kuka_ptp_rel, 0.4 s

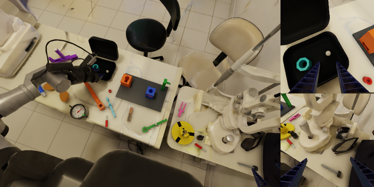R joints 65 -76 -35 -91 19 -50 -12, 231 -522 133, 70 38 -61, 48 -88 0, 103. L joints -17 76 -29 -98 76 28 95, 467 337 46, 64 -30 -71, -43 -90 0, 41. Camera 163 0 786, 32 10 -94, 31 -95 0

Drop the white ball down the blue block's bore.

L: PTP_REL {A1 -3.03, A2 -4.87, A3 -1.93, A4 4.66, A5 -1.57, A6 0.42, A7 1.22}
L: GRIP(39.9)
